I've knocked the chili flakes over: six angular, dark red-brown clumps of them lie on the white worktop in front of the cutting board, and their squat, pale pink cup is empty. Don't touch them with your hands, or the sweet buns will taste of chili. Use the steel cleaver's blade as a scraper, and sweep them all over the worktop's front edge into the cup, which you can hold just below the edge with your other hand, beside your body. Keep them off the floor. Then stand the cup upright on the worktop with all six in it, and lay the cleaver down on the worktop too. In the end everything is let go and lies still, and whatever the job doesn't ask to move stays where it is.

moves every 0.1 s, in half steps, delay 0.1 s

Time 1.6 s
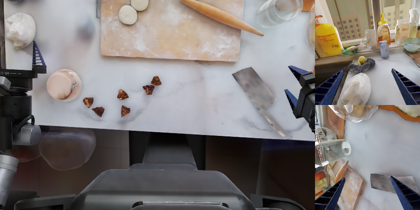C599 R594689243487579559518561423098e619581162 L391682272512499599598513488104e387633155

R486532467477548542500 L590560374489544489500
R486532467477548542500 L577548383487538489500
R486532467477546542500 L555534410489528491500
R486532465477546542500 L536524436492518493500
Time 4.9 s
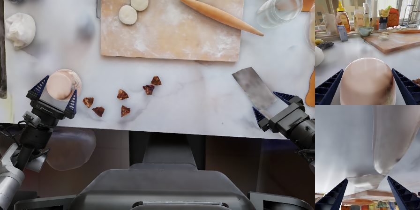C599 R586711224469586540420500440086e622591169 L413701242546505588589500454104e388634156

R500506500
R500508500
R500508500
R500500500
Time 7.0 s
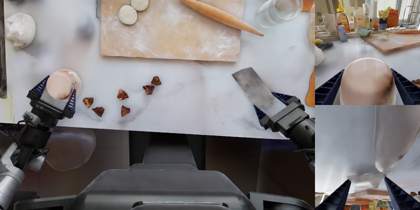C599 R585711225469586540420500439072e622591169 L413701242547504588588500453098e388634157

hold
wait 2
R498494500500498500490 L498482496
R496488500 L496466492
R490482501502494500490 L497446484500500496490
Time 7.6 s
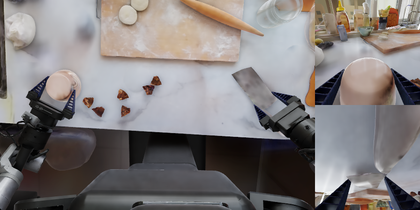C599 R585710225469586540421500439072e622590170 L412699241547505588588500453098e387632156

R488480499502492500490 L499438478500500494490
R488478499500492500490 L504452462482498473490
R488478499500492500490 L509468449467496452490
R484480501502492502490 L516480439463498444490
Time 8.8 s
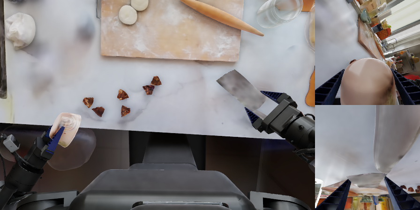C599 R572702226462585535434501425072e621584175 L417687209553518583541409494098e379608153

R454496505502486500490 L517508457463488448490e509506479
R454496505502488502490 L520512461463486448490
R456496503502488500490 L522514463461486448490
R454496503502488500490 L522514465461488448490
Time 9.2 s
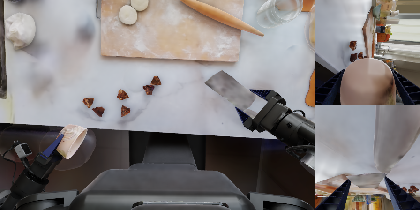C599 R564702226459585533441502420072e622588174 L420690200554522581503403525098e380610150

R454496505502486502490 L522514465461488448490
R454496505502486502490 L524514464461488448490
R456496503502488500490 L524514462461486448490e515518479
R454496503502488500490 L524514462463486448490e516520475
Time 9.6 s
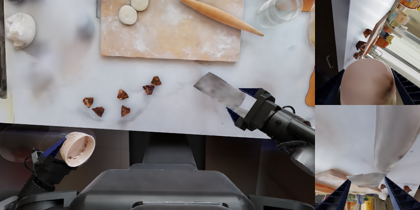C599 R557701227457585530448503415072e622592174 L424693193555526579469418548098e381612150

R454496503502486500490 L520516463463486448490
R454494505502486502490 L524520466461488448490
R454496505502488502490 L528526470461488448490
R454496505500488500490 L535540478469490460490
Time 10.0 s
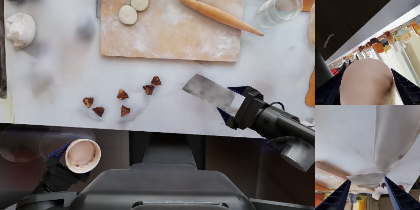C599 R547701228454585526456504410072e622601174 L430698184558528576435459564098e385618146

R454496503502488500490 L541554483478494471490
R454494505502486502490 L552570491485496481490e545566479
R454496501502486502490 L556582497487498487490e555574483
R454496505502488500490 L554588505489496489490
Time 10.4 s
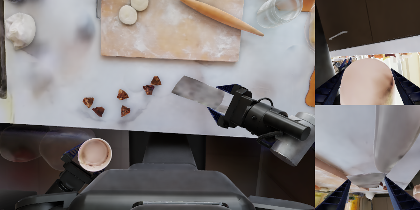C599 R539700228452585523464505407072e621609175 L439711180560529574427484566098e392630144

R454496503502488500490 L555590507489498489490
R458494505502488502490 L552578503489500489490
R466496502502490502490 L544568501491500491490
R476498501500492500490 L530548500494500492490
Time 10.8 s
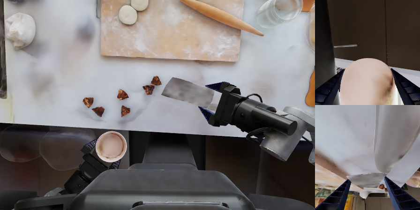C599 R531700229451585520471506404072e619617177 L449727181561531573425495566098e404645144

R482498501 L524532501
R490498501 L508514502
R496500498 L506502502
hold
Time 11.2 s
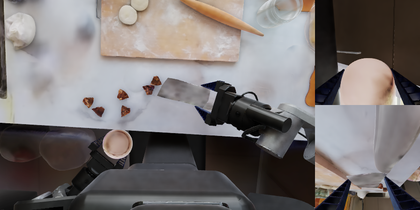C599 R528700229450585518475506403072e618620179 L453735180562532572425499566098e414654147

L502496504
L504494504
L504494504
hold
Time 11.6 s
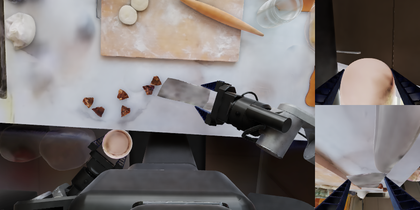C599 R528700229450585518475506403072e618620179 L453735181562531572425499566098e414654148

hold
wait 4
R498524500 L509500513500502498490
R498548502 L520502527500506498490
R500550496 L526502536500508500490
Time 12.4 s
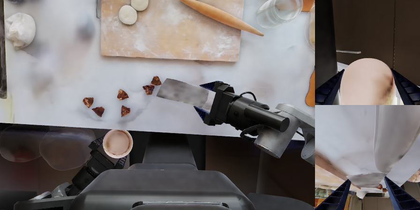C599 R527703229450585518475506403072e617623179 L455735182563531571425500567098e413653148

R499540490 L526500536500508500490
R484522495 L517498523
R470508504500506500490 L507500510
R453498511500508502490
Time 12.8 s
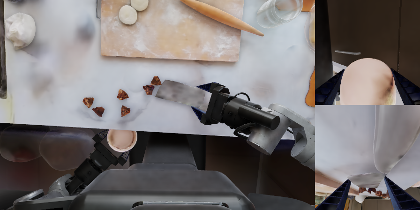C599 R525709228451585519474506404072e614630177 L458735187566531568428500570098e409652150

R438496506498508502490
R436498496
R435498486496502502490
R439500478492498502490
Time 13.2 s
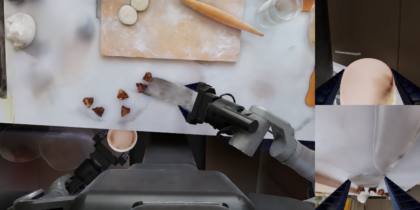C599 R513710228451585520470505405072e606641176 L458735187566531568428500570098e409652150

R438500474494494502490
R444500475496490502490
R447502477496490502490
R453502485498490500490
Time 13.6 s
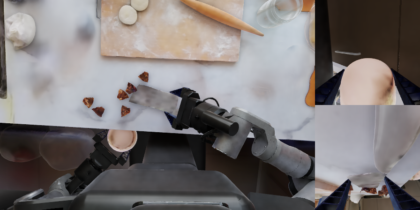C599 R501709223449585514474500403072e598649178 L458735187566531568428500570098e409652150

R455502485498490500490 Le505498490
R457500489500490500490 Le505498490
R459500488500488498490 L494502502
R457500487502486498490
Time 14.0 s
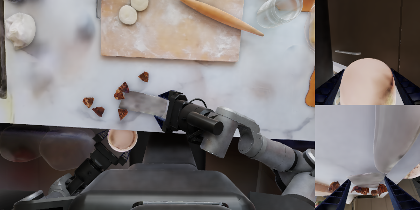C599 R492709219448585509481499402072e591654182 L459735188566531568428500570098e410652149

R457500487502486500490
R459502484502482500490
R459502484504480500490
R461500480504478500490
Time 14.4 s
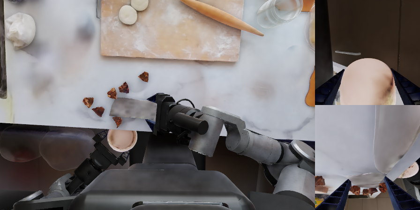C599 R483709216447584505493501400072e584658186 L458735187566531568428500570098e409652149

R464500474504476498490
R474502476502476498490
R478500475502474500490
R487502485502482500490
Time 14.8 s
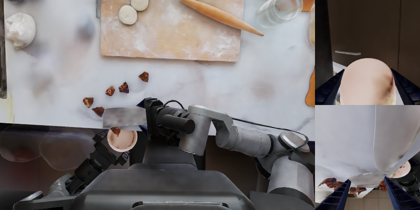C599 R476709211447585497510503401072e579659192 L459735187566531568428500570098e410652149

R491502489502488500490
R495484508502494500490
R494462526
R503446556510506499490
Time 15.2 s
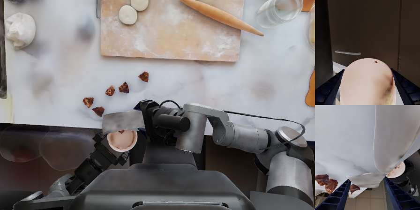C599 R474707209447585494518504402072e578659195 L459735187566531568428500570098e410652149

R516442571516510499490
R556460591526524500490
R589480607534536498490
R605492604534540496490
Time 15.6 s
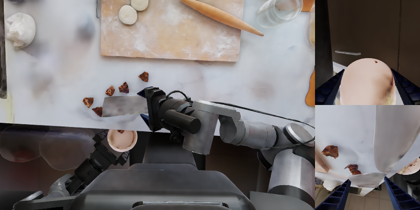C599 R481698226448585513506519402072e581657196 L459735187566531568428500570098e410652149

R598486602534538500490
R590492589530534498490
R577492577526530498490
R553494555518520501490
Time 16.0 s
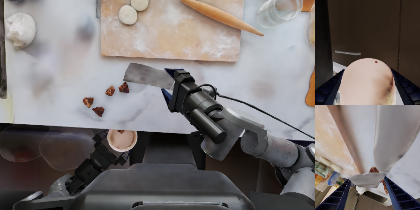C599 R500696246457578545482542411072e592653185 L459735187566531568428500570098e410652149

R540498538512514499490 Le505498492
R521500519506508498490 Le505498492
R508502507 L496500502
R504500504
